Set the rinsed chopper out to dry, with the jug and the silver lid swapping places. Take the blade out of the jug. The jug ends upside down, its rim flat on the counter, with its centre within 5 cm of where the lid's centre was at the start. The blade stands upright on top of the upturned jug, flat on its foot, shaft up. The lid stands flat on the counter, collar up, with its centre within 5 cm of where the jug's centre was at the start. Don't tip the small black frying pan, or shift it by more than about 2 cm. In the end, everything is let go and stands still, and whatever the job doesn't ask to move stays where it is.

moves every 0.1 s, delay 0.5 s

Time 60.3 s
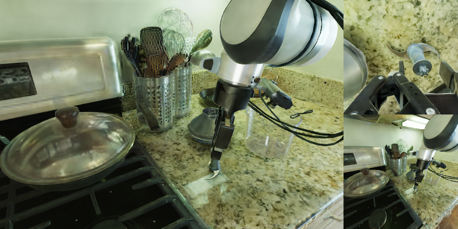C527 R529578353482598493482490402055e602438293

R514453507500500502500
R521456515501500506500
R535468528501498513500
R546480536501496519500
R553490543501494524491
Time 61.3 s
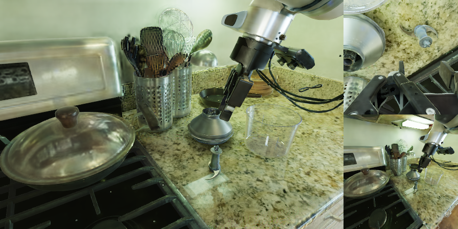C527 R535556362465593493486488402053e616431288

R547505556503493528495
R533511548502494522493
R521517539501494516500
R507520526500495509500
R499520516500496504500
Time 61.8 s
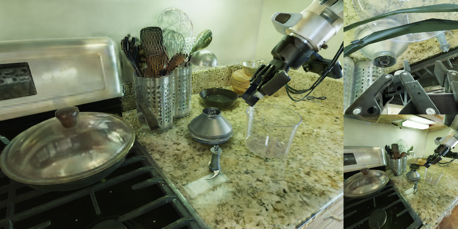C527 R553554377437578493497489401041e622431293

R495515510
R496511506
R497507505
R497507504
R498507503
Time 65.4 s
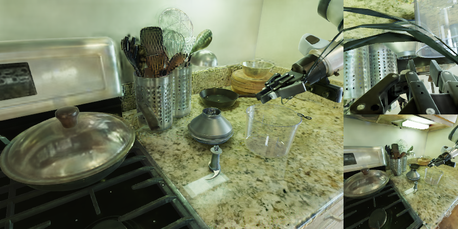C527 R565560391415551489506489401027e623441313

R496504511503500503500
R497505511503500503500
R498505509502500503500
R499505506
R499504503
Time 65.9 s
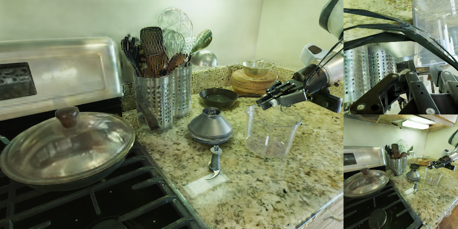C527 R566564390413548489506489401027e623444316

R499501501
hold
R499498499
R500498499
R501498499
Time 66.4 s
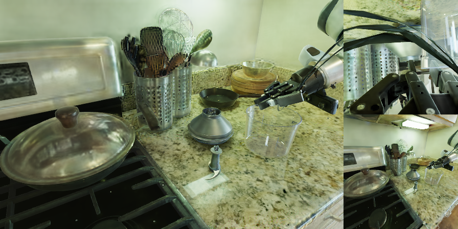C527 R565565393411545490507491401027e623446318

R501498499
R501498499
R501498499
R501498499
R501498499
R501498499
R501498498
R501499498
R501499498
R501500498
R501500498
R501501498
R501502497
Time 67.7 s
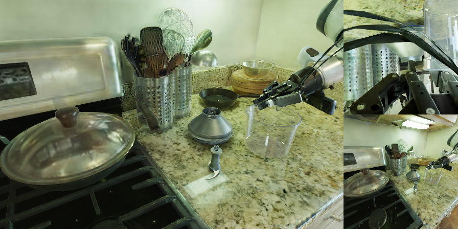C527 R565565393411545490507492401027e623446319

R500503496
R500503495
R500504495
R499503497
R499502498
R499501499501500499472
R499501499501500499472
R499501500501500499476
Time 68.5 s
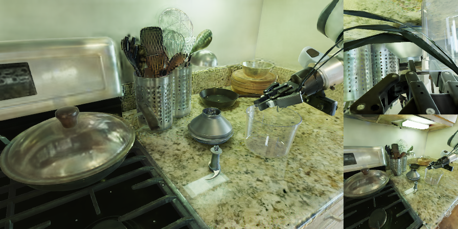C527 R565565392411545490507491401027e623446319

R499501500501500499486
R499502500501500499492
R499502500501500499492
R499501500501500499492
hold
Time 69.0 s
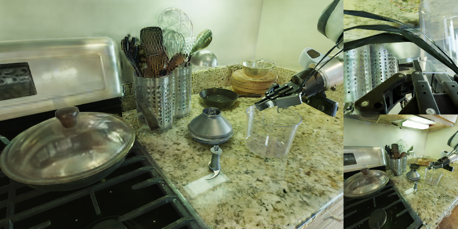C527 R565566392411545490507491401011e623446319

hold
hold
hold
hold
hold
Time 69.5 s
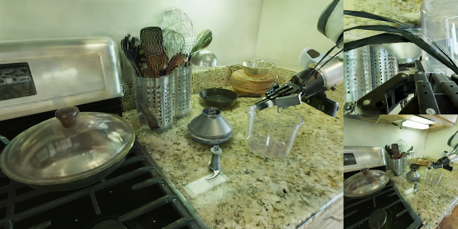C527 R565566392412545490507491401007e623446319

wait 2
R500499500
R500497500
R501491501500500499492
R502486501501499497492
R505479501503497491492
R508474501504494486492
R513471501506491477492
R516469502508490471492
R520470505511488465492
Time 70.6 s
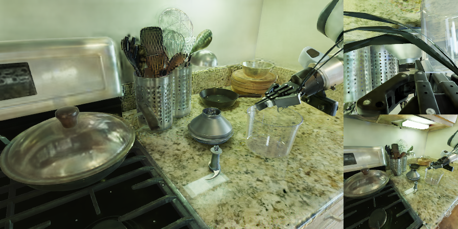C527 R565565392412546491506492401008e623445318

R521472506512487462492
R523475507513487460492
R524477508514488459492
R525479510514488459492
R526479511515488459492
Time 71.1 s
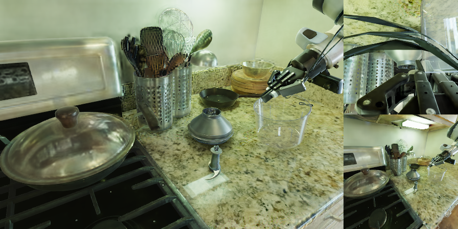C527 R569559394427567488516500401008e623439309

R526483513517490461492
R526487516520491462492
R525495518525493466492
R524502519529494470492
R522510519534495475492
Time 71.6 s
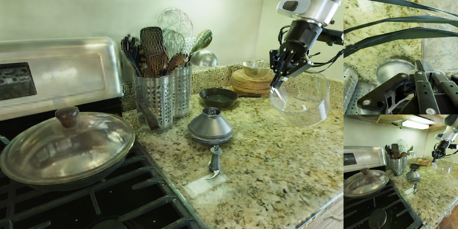C527 R577551395473596494538504407007e622433297

R520512518533496480492
R516511513528497487492
R514512515527497489492
R512508516522499492492
R513510521526498490492
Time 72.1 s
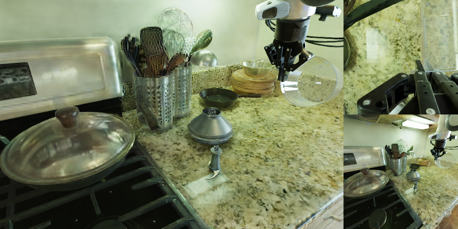C527 R585549402518596523554510416007e620431293

R510507521522499491492
R512511525529498488492
R514513530536497485492
R515515534542496483492
R512517535544494483492
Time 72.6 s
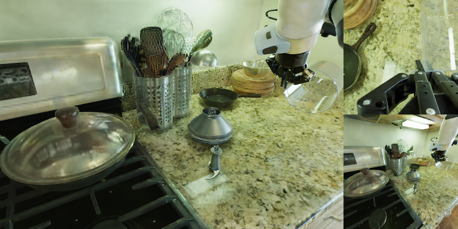C527 R589554404531577555563527427007e617432292

R507518534540494485492
R502519533536493487492
R497518530528494491492
R493517529522494494492
R490514526515495497493
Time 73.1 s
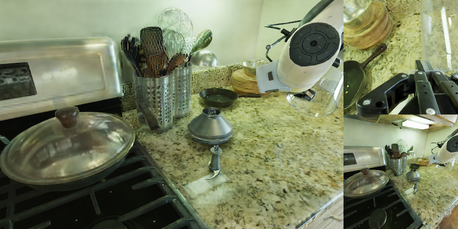C527 R594561409537548580573538443007e607437296

R490511523511496499492
R490506520509497500492
R491502518508497500493
R492499517507498500492
R493499515506498501492
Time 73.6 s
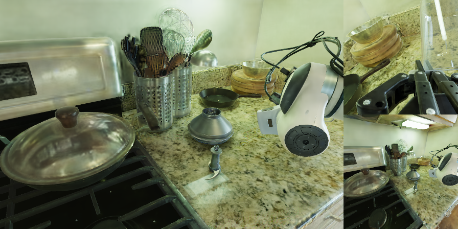C527 R598571413538515591581542459007e587453302

R494499514506498501492
R494499514506498501492
R494499513506498501492
R494498513506498502492
R494498513505498502492
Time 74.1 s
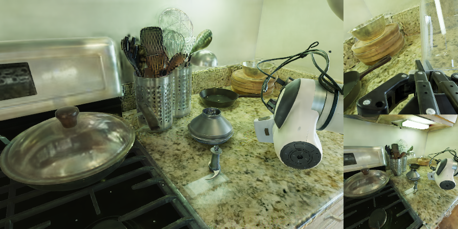C527 R597574414537511592582542462007e582459304

R494498513505498502493
R495499512504498501492
R498499509503499500492
R500500506
R501499503
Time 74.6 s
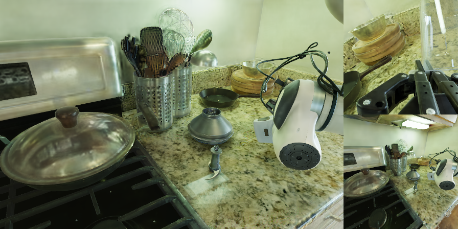C527 R597575415537510592583542463007e582460304

hold
hold
R500499498
R500499498
R500499498500500500518
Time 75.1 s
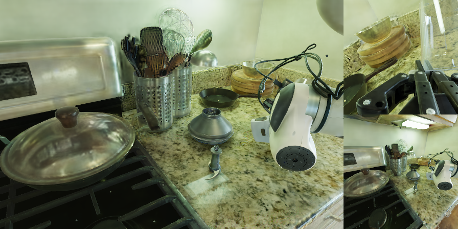C527 R596574418535507593583545466007e581462306

R500499498500500500517
R500499498500500500517
R500499498500500500515
R501499498500500500505
R501499498
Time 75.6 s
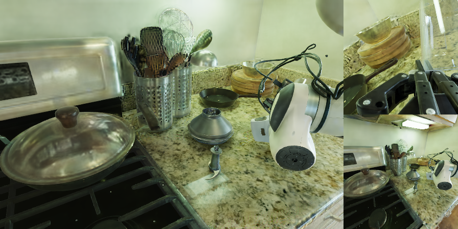C527 R596574418535507593583545466007e581462306

R501499498
R501499498
R501499498
R501499498
R501499498
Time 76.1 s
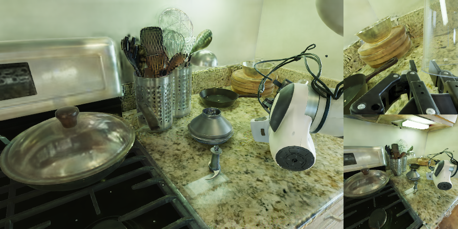C527 R596574418535507594583545466025e581462306

hold
R500500498499500500500
R499501496498500500500
R498505492495500499500
R497509488493500499500
R496513483490500498500
R496515481487499496500
R496516480486499496500
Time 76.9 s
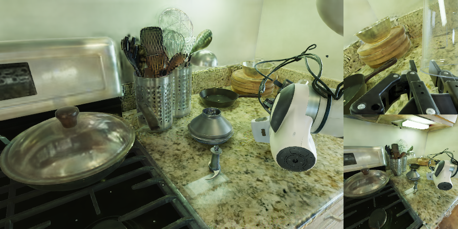C527 R596575418535507593583544466025e581462306

R496516481485499495500
R496515482485499495500
R496515483484499495500
R496513484486499496500
R497510484488500497500
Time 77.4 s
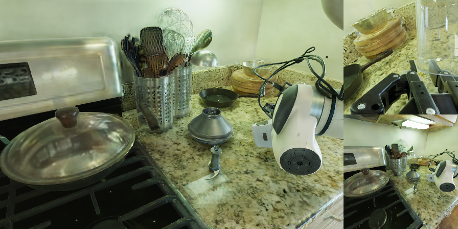C527 R595578413534513593584541464025e582460305

R496507481492501498500
R494504477494501498500
R493503473496502498500
R492501470497502498500
R491490469494503498500
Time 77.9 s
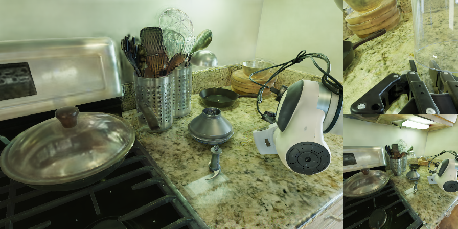C527 R593584406532526591586532460025e584457303

R491479469490504497500
R493461471481505497500
R493448472472507498500
R496449477473506500500
R498455483476505501500
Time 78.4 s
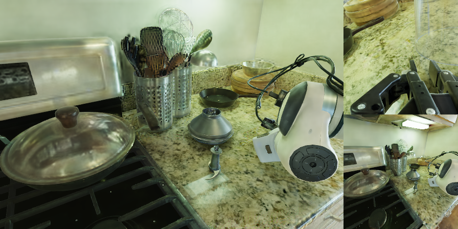C527 R590586398532531589586529459025e586453301

R503473488484503502500
R504490491489502501500
R503501494493501501500
R502507496495501500500
R500507499495501500500
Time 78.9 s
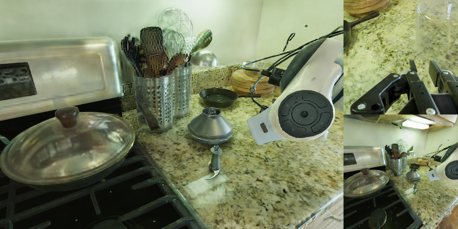C527 R585573389539548579584516449025e598440294

R499506500496501500500
R499504502497501500500
R499502504
R498501505
R498500504
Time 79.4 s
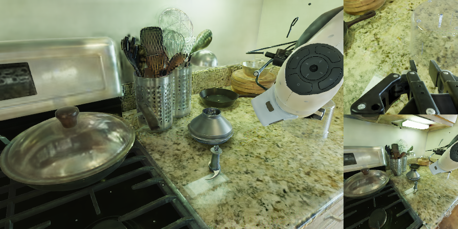C527 R586567386539555574583513446025e608434290

R498501503
R498502502
R499502501
R499502501
hold
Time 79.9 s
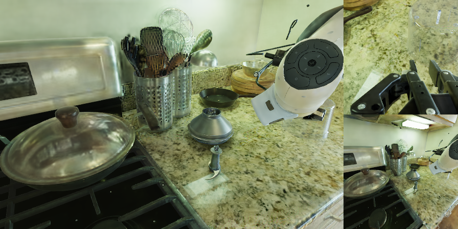C527 R587568386540557572583511445025e608434290

hold
hold
hold
hold
R497498499499502503500
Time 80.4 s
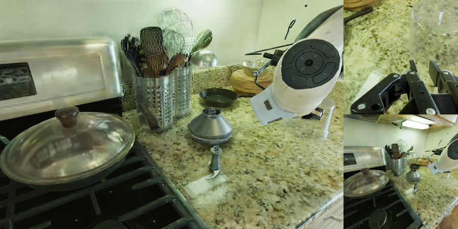C527 R586568386540557572583511445025e607434291

R493497499498504505500
R485493500494509512500
R478489501491513517500
R470483504488518523500
R466478505486521527500
R463476505485523530500
R461477504485523531500
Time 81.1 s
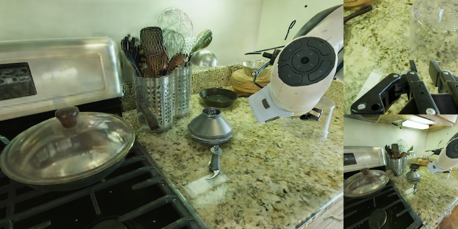C527 R585569386540560569581513442025e607434291

R457481503485524531500
R454487502484524530500
R449494502484524530521
R445500503484524530521
R442507505484524529536
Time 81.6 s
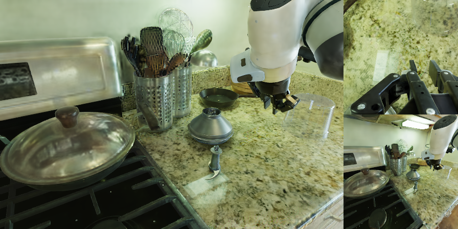C527 R572564387533582547556523421025e610434291

R440511506483524529526
R444515507484522526535
R450518507486519523525
R463523505489514516521
R473527503492509511512
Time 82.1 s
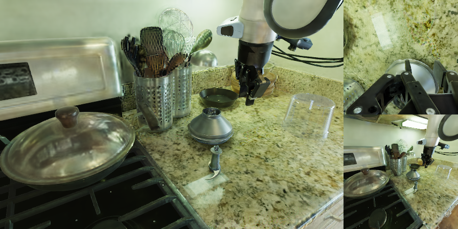C527 R553559388505598522516521403042e611434294

R484529501495505506500
R491528499497502503500
R495523498
R496517497
R497510497
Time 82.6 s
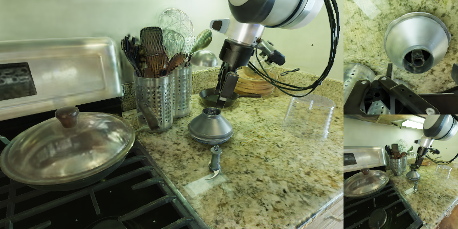C527 R535563390477597507485504401086e607440302

R497505497
R498503497
R498503497
R499503496
R499504496
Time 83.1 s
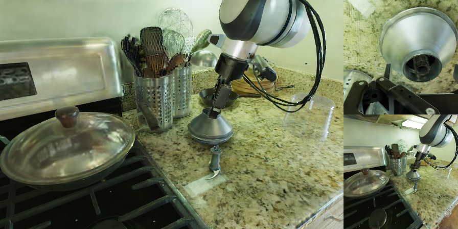C527 R532571391474596506481501402088e604444307

R499503496
R500503497
R500501498
hold
hold
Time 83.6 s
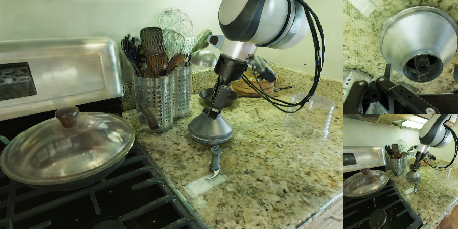C527 R532571391473596506481501402088e604444307

hold
R500499499499500500460
R500500499499500500460
R500500499500500500460
R500500499500500500460
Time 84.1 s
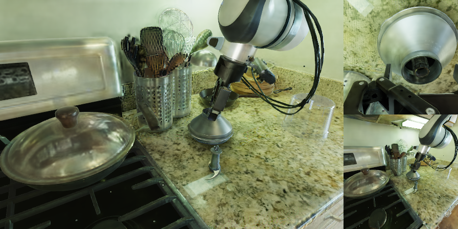C527 R531572391473596505482500402088e604444308

R500500499500500500460
R501500499500500500460
R501500499500500500460
R501500499500500500460
hold
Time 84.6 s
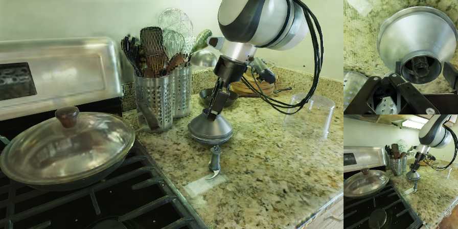C527 R531572391473596505482500402060e604444308

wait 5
R501498499
R501497499
R501490499
R501484499
R506477497
R511470496
R525470491
R537473486
R550480479
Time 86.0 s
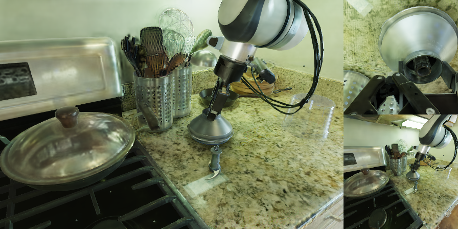C527 R531572390473596505482500402056e605444308

R557485474
R560487472
R560488472
R558489473
R556489474503500500490
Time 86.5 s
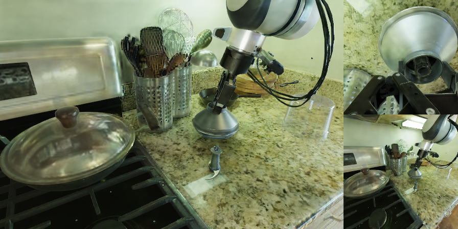C527 R536566389473596504482499402056e609440304

R547494478503500500490
R539498483504501500490
R526503489504501500490
R516507494504501500490
R509508498503501500490
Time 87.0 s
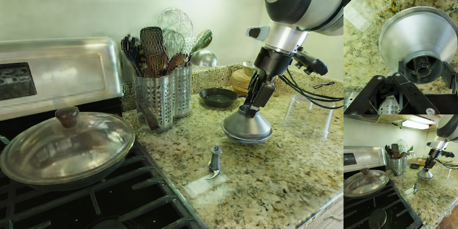C527 R557566381473596502483497402056e617434297

R505507502503501501490
R502505505503501501490
R500505506503501500490
R500503506503501500490
R499501506503501500490
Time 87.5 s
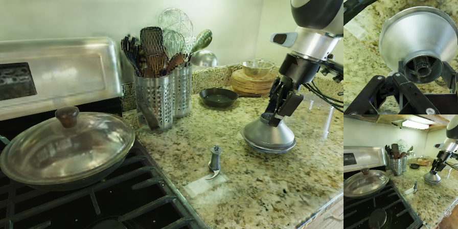C527 R568569375474596502483497401056e622431293

R499499506503501500490
R499498506503501500490
R500498506503501500490
R500498506503501500490
R500498505
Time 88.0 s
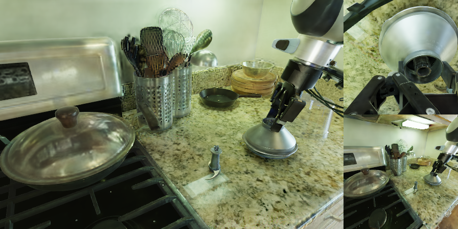C527 R569572374473596502483497401056e621431294

R500499503
hold
hold
hold
hold
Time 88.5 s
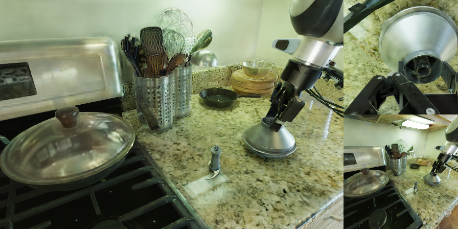C527 R569572375473596504483499402056e621431294

R499500499500500500519
R499500499500500500519
R499499500500500500519
R500500499500500500513
hold
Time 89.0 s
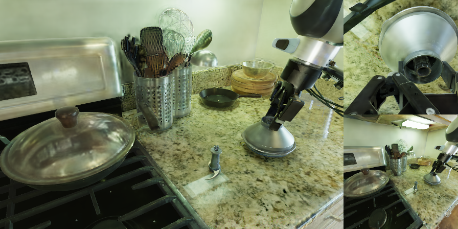C527 R569571376473596505482500402056e621431294

hold
hold
hold
hold
hold
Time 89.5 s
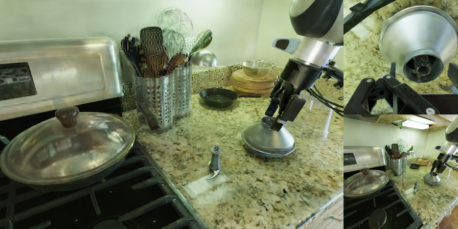C527 R569571376473596505482500402075e621431294

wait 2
R501496500
R500492500
R497483498
R493475496499500498500
R481473487498501495500
R470474478497503493500
R453484469496505490494
R441494462496506487494
R433502460496507485491
R430507461496508484500
R437513470496508485491
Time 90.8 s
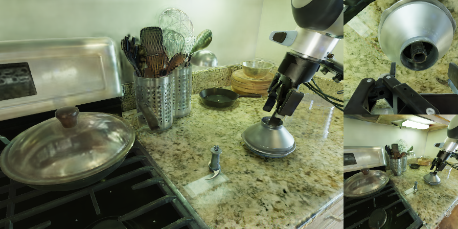C527 R565566374474597505483501402075e621430291

R444519478496507486500
R460523491497506489495
R473525499498505491500
R486523506499504493500
R494518509500504494500
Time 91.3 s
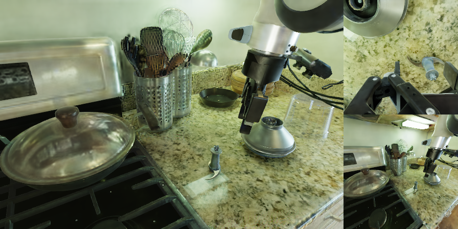C527 R542563357488599503478500402065e617430287

R498511510500503495500
R499506509501503496500
R500503508501502496500
R501503508501502496500
R501503508501502496500
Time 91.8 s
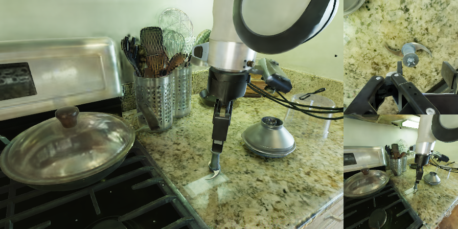C527 R529570350496600499475498403059e607435291

R501503508501502496500
R500503507500502497500
R500502505
R501502504
R501501502
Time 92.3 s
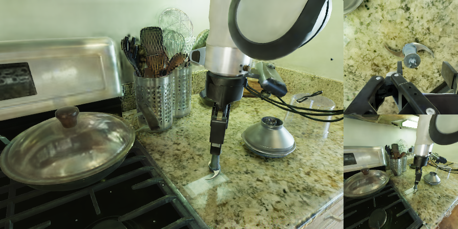C527 R529571350497600499474499403059e606436293

hold
hold
hold
hold
hold
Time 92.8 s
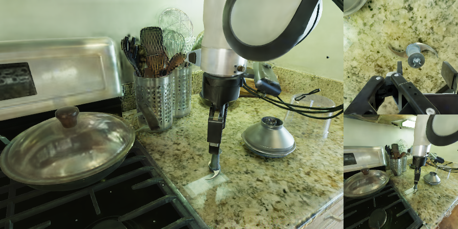C527 R528572352500600500472500404059e604437294

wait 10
R502503500500500500486
R503508500500500500486
R503515500500500500489
R503522500
R501522501
R499521502
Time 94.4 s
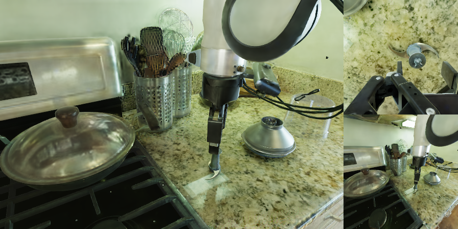C527 R528572352500600500472500404058e604437294

R498516503
R498511504
R498508504
R497507504
R497507504
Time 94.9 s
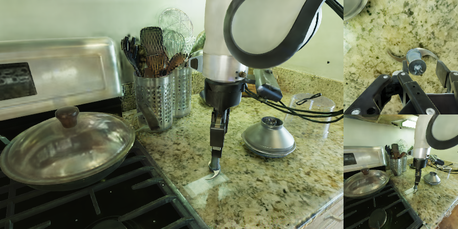C527 R530576352501600498472499404045e604438295

R497507503
R498506503
R499505502
R500503501
hold
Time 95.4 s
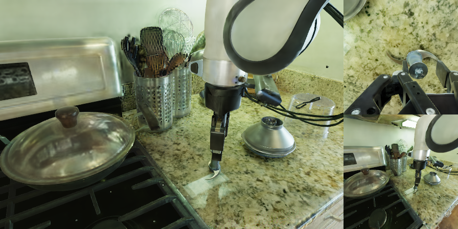C527 R530577352501600498472499404045e603439296

hold
hold
hold
hold
hold
